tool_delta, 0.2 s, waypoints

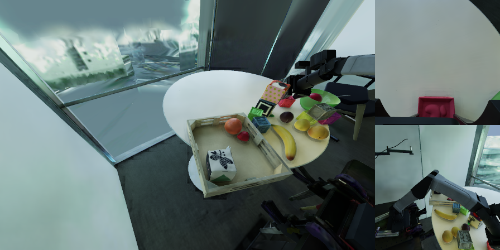R 567 373 568, 7 76 65, 99 0 -11, 47. Camera 423, 0 72 69, 100 0 0

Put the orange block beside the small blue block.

R523506451500501500491
